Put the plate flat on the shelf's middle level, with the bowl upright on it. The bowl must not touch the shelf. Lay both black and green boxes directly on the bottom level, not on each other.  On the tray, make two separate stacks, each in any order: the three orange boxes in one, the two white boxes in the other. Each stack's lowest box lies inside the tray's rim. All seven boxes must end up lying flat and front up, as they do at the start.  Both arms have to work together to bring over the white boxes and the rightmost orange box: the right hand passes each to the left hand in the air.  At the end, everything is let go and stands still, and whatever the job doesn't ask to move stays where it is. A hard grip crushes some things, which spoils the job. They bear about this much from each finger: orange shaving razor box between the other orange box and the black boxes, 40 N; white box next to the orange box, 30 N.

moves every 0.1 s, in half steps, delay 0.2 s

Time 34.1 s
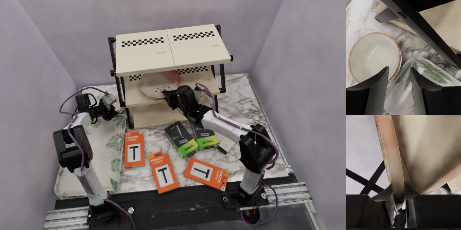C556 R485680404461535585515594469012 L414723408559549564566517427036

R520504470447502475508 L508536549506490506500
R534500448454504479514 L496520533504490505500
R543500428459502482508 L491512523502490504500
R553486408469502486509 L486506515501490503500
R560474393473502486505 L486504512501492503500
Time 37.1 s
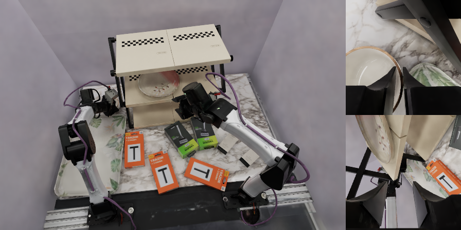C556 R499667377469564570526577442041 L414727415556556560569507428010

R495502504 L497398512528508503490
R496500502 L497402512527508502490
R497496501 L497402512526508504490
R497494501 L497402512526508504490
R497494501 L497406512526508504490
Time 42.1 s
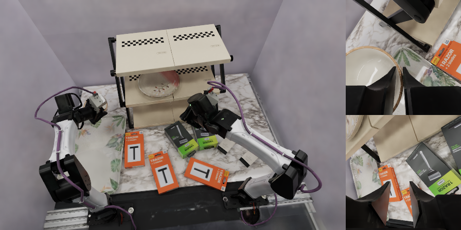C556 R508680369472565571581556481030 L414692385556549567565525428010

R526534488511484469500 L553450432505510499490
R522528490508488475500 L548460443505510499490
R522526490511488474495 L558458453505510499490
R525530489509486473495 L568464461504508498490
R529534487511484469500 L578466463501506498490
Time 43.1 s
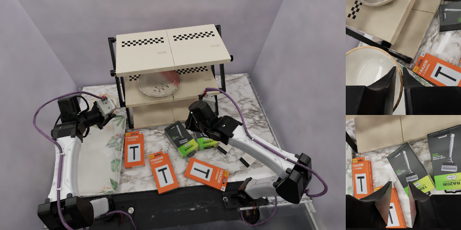C556 R513686365474564572595532505025 L434672368560544566558533425010

R524528491510488476500 L553454504510494503490
R524528491509486473500 L554442511514492504490
R528534489511484469500 L563434515516492505490
R524528491508488475500 L553438516517494503490
R524528491508488475500 L550438521517492503490
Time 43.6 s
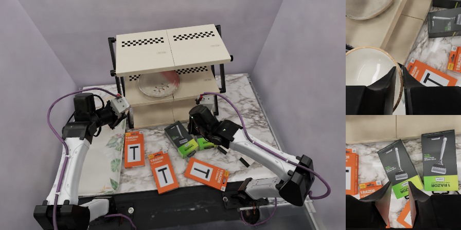C556 R515690363475564573597519516025 L448671366561548563555530422010

R524528491509488473500 L550442525515490502490
R526532488511484469500 L565440528515492502490
R523530488508488475500 L556452527513494501490
R524528491509488473500 L555460529512492503490
R526528492511488474500 L556462531512490503490
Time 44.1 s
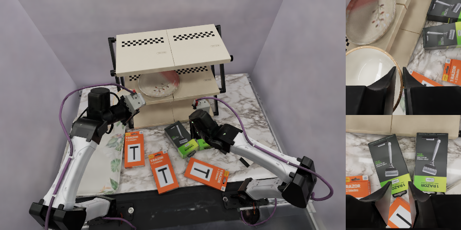C556 R517693361476564573596506526025 L460662366562546564553535423010

R527532490511484469500 L568454534514490504490
R525530489508488475500 L558458528513492501490
R524526491510488476500 L557474530513492501490
R524526491511488474500 L558490532513492501490
R528532489511486469500 L571496538517492503490
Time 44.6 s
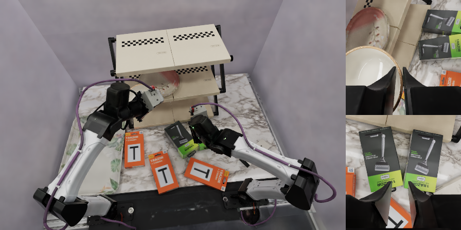C556 R520697359477563574592490537025 L477657367563546563549538422010

R526528492508490475500 L562490537518494501490
R526528492509488473500 L559492550520494498490
R527530493510486471500 L551494563524492496490
R528534489511484469500 L553500574525492497490
R531536488512482465500 L540504592524492496490
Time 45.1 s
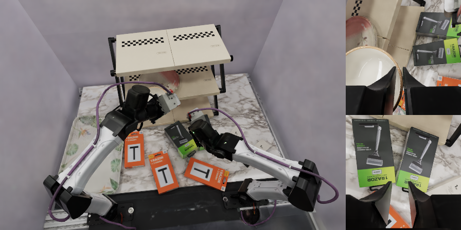C556 R523700357478562575586476545025 L488663368562549561546541421010

R531534488512482465500 L528506601519494495490
R530532490513484466500 L509496606519494495490
R531534488513482466500 L494482611519496495490
R533534487516480463500 L490472613522498495490
R531532488513484466500 L493466596523502493490
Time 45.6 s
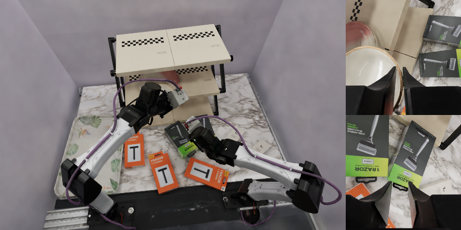C556 R526705355479562576574459554025 L494671381559550564548542423010

R532532489513482463500 L496476588520502494490
R533536487515480460500 L498490581518504494490
R540542484516476454500 L500500570516504496490
R541544483517474452500 L500508563515504498490
R540540484518474450500 L499512544515502498490
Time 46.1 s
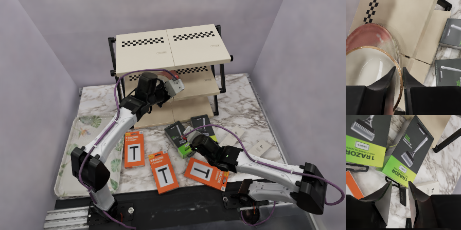C556 R529710352479560577556443560025 L492672395559546566550544425010

R541538487518476450500 L501522533512502500490
R542538485518476450500 L501516526510502499490
R542538485518476450500 L501512522509502501490
R534530490516484463500 L499512518506500501490
R532526494513486466500 L499512518506500501490
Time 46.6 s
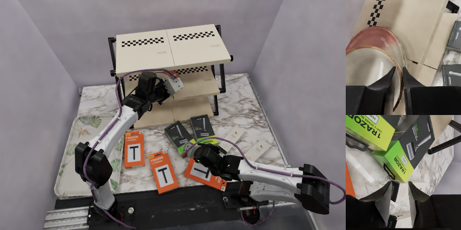C556 R535717348480559578526426562025 L492674400560543567550546426010

R529522494513488471500 L498512520506500501490
R530524493513488471500 L499512518506500501490
R528524491511490474500 L497512517506500501490
R527522493510492476500 L496512511
R527522493509494477500 L497510505
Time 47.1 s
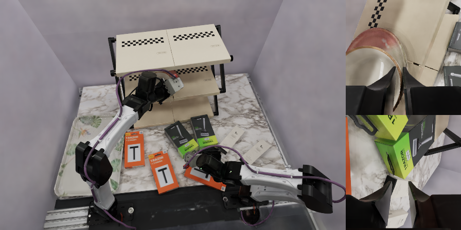C556 R538720346480557580505419559025 L492674401561542568550547427010

R528524491510494476500 L497508501
R528524491507494476500 L498508499
R526520495507496481500 L498508499
R524516498506500487500 L498508499
R522512499505502491500 L498508499
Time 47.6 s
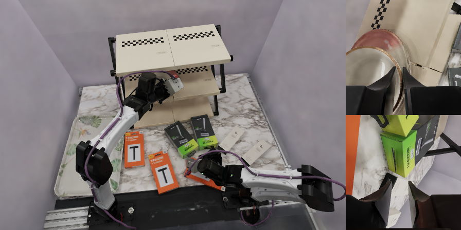C556 R540723344480556581492417555025 L492675403561540569549549428010

R519512500502504492500 L498508499
R520514498502504492500 L498508499
R520514498502504492500 L498508499
R517514499501504494500 L498508499
R513510498 L498508499
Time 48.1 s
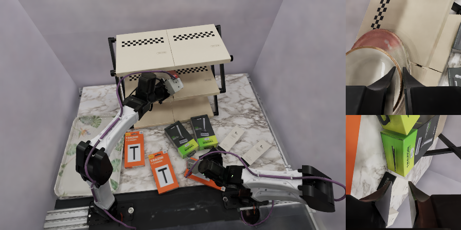C556 R540723344480555581489416554025 L492675403561540569549549428010

R505504499 L498506499
L498506499
L498506499
L498506499
L498506499
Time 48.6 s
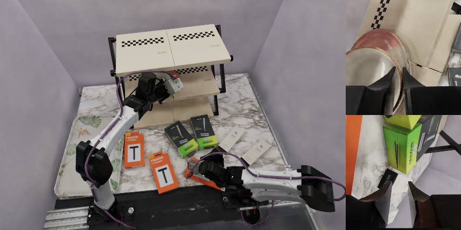C556 R542724344483554582487416553025 L492675403561540569549549428010

R496516514 L497504501497500501514
R492528528 L497500505497500501513
R491534539 L498498508497500501526
R484528542 L501498505497502501516
R473518540500492507500 L507494500497502501524
R467508539503490511500 L509496496496504500515
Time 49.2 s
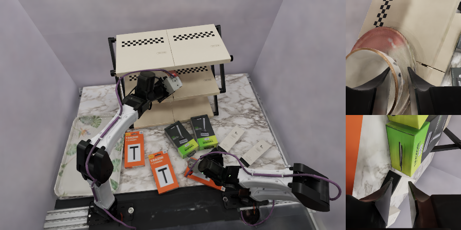C556 R544728347487555582487417554025 L490675405559540570550549429026

R471502529501490510500 L510498492495504501510
R475500518500492507500 L513504487495506501500
R479498515500492507500 L508490475495506501500
R482502517500494507500 L502474462496506500500
R486502515500494504493 L496460437496506500500
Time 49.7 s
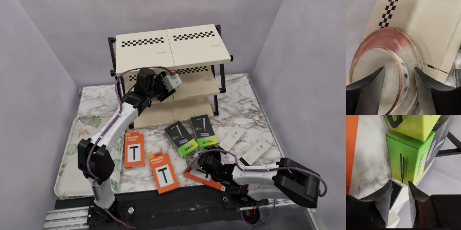C556 R542732352486555582486417554025 L489673407559540571551550430049

R488500512500494504493 L489444414496506500500
R487498506500494504495 L490446417497506501500
R490498505498496503500 L491446403498506499500
R492500505 L494448398502506497500
R492500505 L494450386503506495500
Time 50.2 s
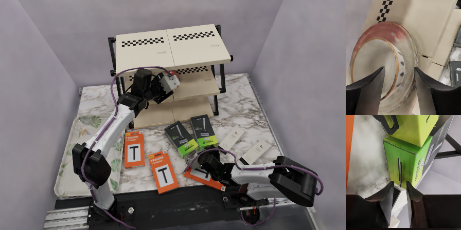C556 R541732353484554582487416553019 L487671402558543569550548428049

R492500505 L498446406506504494500
R492498505499498502481 L496454406501504494506
R493496503501498503481 L495474408496504495506
R493494503501498503488 L490500396489506496505
R496498500 L495494415491506495500
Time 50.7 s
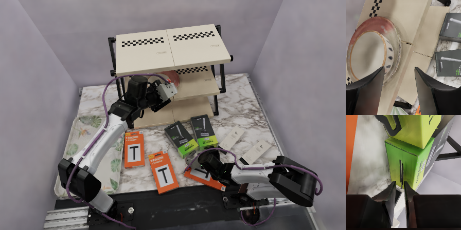C556 R541733353483555582487417554007 L485668386559545567548547426052

R496498500 L498502426488508493508
L503514434484510492508
L504536428476514493506
R498490492 L505550421470516491505
R501482482 L506548420469518489500
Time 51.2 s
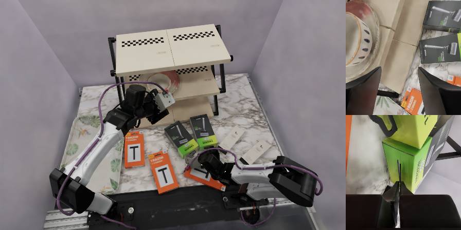C556 R540733354483555582488416553001 L482673376560552561547540421061

R503478476 L505538426472516488500
R506462478 L504538428471514487500
R503448483504506500500 L504540428471514487500
R503438490505508503500 L506538429472512485500
R502426497509510505500 L504542428470512484500
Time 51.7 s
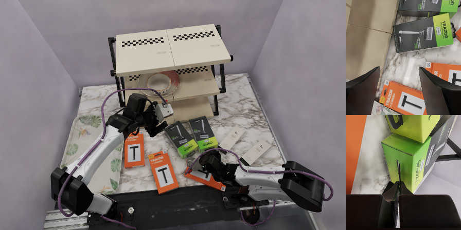C556 R541732351481558579484418556000 L481689365563564544541520411065

R504420500511510504500 L506540429470512484500
R505420503511510504500 L508534432472512485500
R506438506511512504500 L508538432470512484500
R508456507511512504500 L509544431468510483500
R508470507512512503500 L507548434466510482500
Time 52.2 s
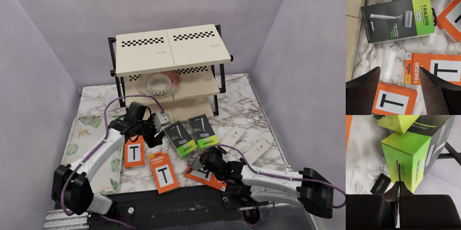C556 R540722348480559578483420557000 L480703354566571525538497407065

R508474507512512503500 L509550435465508484500
R504470509513512506500 L512544444468508483500
R501468510514512508500 L513542447471508482500
R502468513514512508500 L514532457477506484500
R503472511513510506500 L513522466483506482500
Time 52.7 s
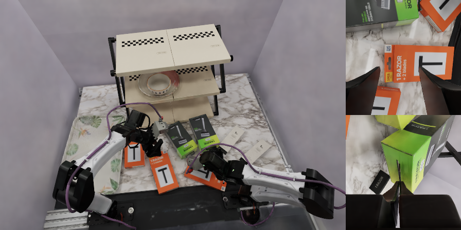C556 R541721348481560577482420558000 L478715344569572508536476410065

R504480509510508503500 L517512473487506483500
R503486507508504502500 L514508476489506484500
R500490504505502503500 L514506476490506485500
R498494503 L515502479492504486500
L515502479491504488500
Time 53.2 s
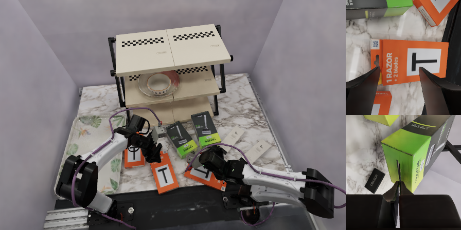C556 R542718349484556581486417554000 L478722339571570499534464413065

L514502480491504488500
R498504499 L512502479491504488500
R498504499 L511500481493504489500
R498504499 L512494484497504489500
R501504498 L513488487499504490500
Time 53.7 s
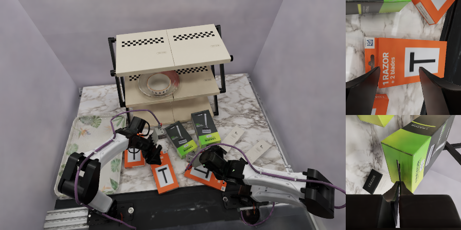C556 R541717350483554582488416553000 L478725337572569495533459415065

R501504498 L513488489500504488500
R501504498 L512488488499504490500
R501504498 L512488488499504490500
R501504498 L511488490501504491500
R501504498 L509488494501502494500
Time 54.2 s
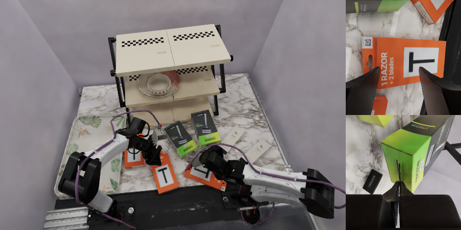C556 R541717350483554582488416553000 L478726337573568494533457416065

R501504498 L507488497
R499504497 L505488499
R501504498 L503490499
R501504498 L502492501
R501504498
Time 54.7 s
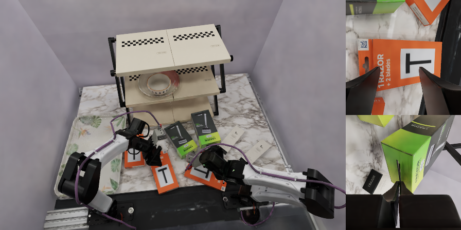C556 R541717350483554582488416553000 L479725336575565493531455416065

R501504498
R501504498
R501504498
R501504498
hold
R494504529 L492512521
R486506557498504499500 L486522543
R482506569 L485526552
R473496584 L482530561
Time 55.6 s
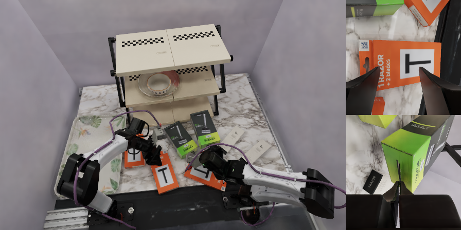C556 R541717350483555581487417554000 L479724336576565494531456415065

R456480593507498511500 L481526559
R448466606511500516500 L484524558
R439460597515498521500 L487518546
R428456604518494525500 L492512525499506497500
R428458608517492526500 L495506509498506499500
